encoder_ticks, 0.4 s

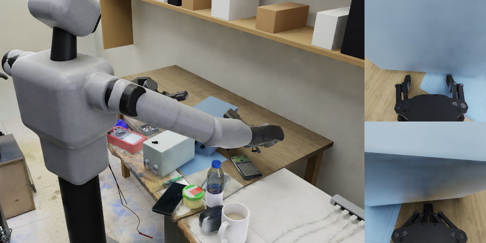R joints 56 36 -69 -27 35 -33 64, 553 -256 21, 32 78 -54, 94 -19 27, 0. L joints -54 9 59 -41 -14 5 -54, 548 -80 23, 13 -76 -63, -99 -8 -11, 72. Camera -657 -843 831, 74 49 -47, 56 -83 1
2685,2453,1262,1741,2450,1674,2779,0,1436,2147,2719,1580,1887,2108,1435,72

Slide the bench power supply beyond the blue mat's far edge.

2689,2462,1263,1732,2451,1681,2783,0,1425,2170,2735,1542,1898,2150,1431,72
